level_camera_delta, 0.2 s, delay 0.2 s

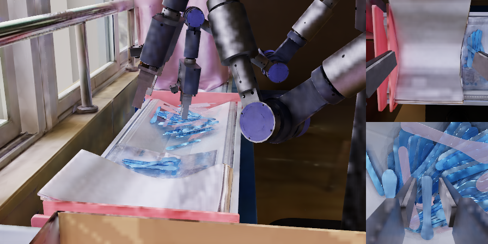R 4 437 1434, -11 99 -1, -17 -1 98, 26. L -81 240 918, -33 94 6, 14 -1 99, 90. Camera 471, 0 31 95, 100 0 0

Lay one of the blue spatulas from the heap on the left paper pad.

R500500500499500500482 L500500500
